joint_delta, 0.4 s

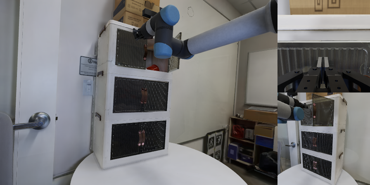R joints -179 -63 69 -186 -97 0, 823 117 752, 99 -11 0, -11 -99 0, 1. Camera 148 546 456, 83 -56 -2, -56 -83 6

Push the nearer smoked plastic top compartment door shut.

R494504493503510500499
